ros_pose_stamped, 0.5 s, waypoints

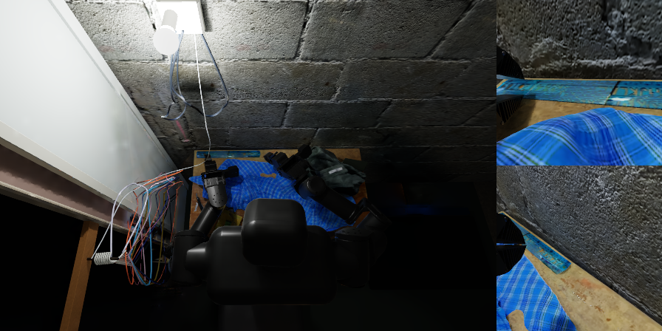R 478 -30 143, 56 48 -68, -52 -44 -73, 0. L 523 272 29, 77 28 -58, -60 0 -80, 17. Camera -36 55 1306, 37 0 -93, -1 -100 -1
right_pose: {position: {x: 0.4782, y: -0.0296, z: 0.1428}, orientation: {x: -0.831, y: 0.386, z: -0.166, w: 0.364}}
right_gripper: {position: 0.0000}
left_pose: {position: {x: 0.5231, y: 0.2720, z: 0.0293}, orientation: {x: -0.671, y: 0.581, z: -0.226, w: 0.401}}
left_gripper: {position: 0.0171}

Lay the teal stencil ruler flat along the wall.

left_pose: {position: {x: 0.4960, y: 0.2456, z: 0.0889}, orientation: {x: -0.670, y: 0.581, z: -0.226, w: 0.402}}
left_gripper: {position: 0.0179}
